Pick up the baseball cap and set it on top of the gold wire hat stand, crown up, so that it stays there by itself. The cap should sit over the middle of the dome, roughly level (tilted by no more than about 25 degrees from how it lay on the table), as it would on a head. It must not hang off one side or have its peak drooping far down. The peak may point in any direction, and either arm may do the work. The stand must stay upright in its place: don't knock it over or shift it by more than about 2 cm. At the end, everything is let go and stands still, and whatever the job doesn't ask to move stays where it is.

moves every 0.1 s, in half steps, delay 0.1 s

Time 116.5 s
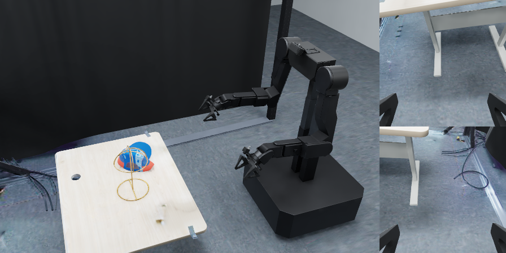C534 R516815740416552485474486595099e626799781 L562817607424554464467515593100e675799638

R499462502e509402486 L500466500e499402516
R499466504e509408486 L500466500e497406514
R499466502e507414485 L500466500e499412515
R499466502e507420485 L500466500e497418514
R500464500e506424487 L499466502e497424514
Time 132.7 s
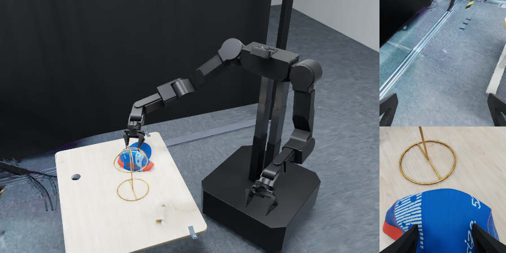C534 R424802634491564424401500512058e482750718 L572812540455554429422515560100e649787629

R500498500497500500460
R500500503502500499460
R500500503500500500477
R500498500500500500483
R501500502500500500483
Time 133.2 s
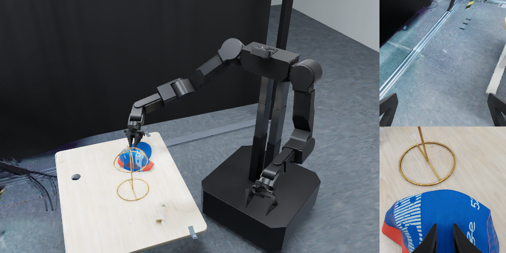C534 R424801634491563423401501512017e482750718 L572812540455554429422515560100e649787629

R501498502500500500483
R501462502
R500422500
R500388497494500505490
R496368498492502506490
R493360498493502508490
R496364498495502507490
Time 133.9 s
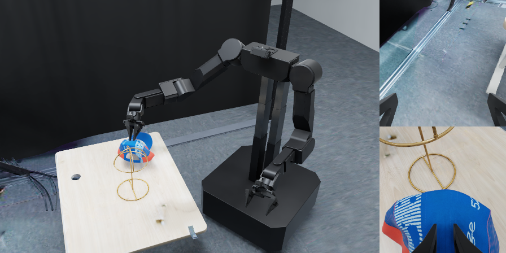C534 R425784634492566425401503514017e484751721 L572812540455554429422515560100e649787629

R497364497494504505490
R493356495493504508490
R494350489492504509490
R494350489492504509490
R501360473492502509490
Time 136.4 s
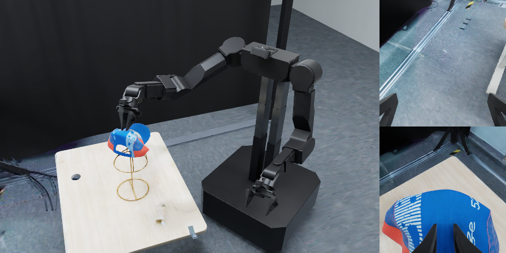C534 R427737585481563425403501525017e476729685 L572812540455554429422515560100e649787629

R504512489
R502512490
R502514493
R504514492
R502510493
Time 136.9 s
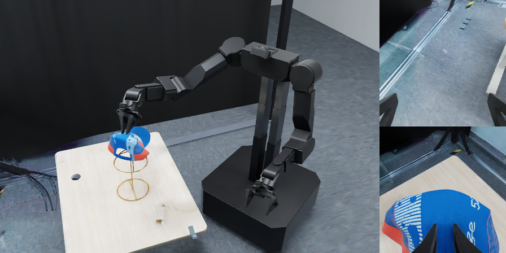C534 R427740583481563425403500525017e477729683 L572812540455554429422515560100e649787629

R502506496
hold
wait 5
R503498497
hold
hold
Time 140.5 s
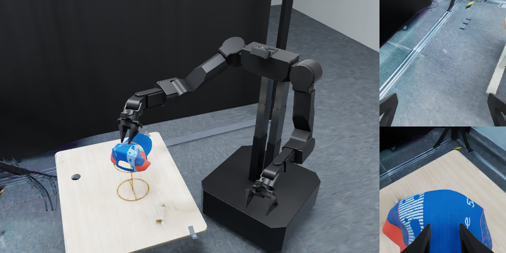C534 R427751582481563425403501525032e478732683 L572812540455554429422515560100e649787629

R500492500
R500492500
R500494500
R506454523500500500515
R512416547500500500515
R514386566491498505508
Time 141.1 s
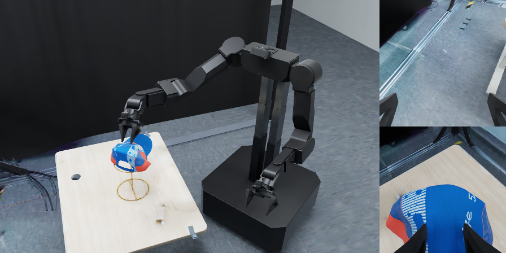C534 R430749585482567428403501525043e478733685 L572812540455554429422515560100e649787629

R510386582492500506500
R507434553494500505500
R504470515495500504500
R504494499
hold
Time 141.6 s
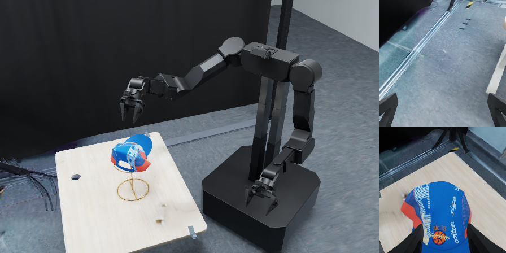C534 R430733597480564426403499526047e476735694 L572812540455554429422515560100e649787629

hold
hold
hold
hold
hold
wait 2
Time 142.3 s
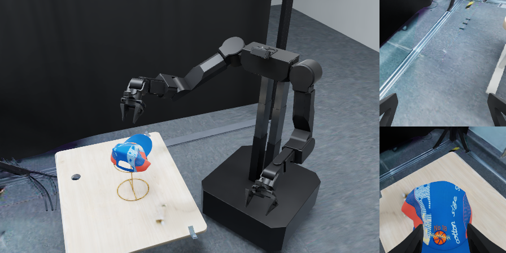C534 R431733597480564426403500526047e476735694 L572812540455554429422515560100e649787629

hold
hold
hold
hold
hold
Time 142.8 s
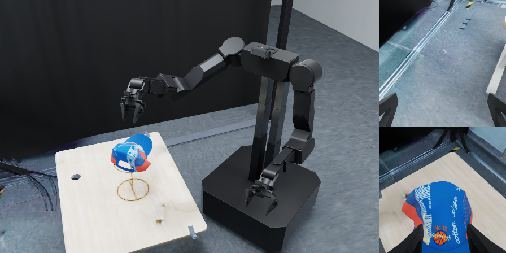C534 R431733597480564426403500526047e476735694 L572812540455554429422515560100e649787629

done
